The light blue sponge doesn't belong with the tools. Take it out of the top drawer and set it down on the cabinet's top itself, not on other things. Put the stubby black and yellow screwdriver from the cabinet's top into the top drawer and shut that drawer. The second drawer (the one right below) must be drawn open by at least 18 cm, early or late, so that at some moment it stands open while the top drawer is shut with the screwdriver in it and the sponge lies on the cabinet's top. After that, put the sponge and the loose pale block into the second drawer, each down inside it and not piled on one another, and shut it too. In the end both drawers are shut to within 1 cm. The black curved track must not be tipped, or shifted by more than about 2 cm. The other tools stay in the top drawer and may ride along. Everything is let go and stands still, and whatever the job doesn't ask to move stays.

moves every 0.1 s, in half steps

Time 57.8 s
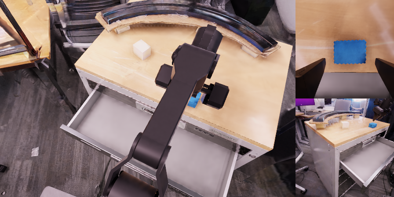C559 R531633332517593532590499456074

R510548512
R508542514
R507536515
R506534513
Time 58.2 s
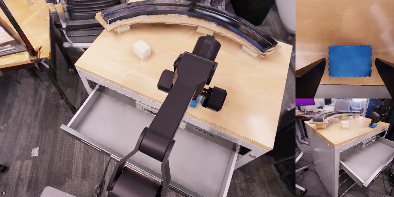C559 R533642335516593532590499457074

R503520508
R501508503
hold
hold
R500498500500498500494
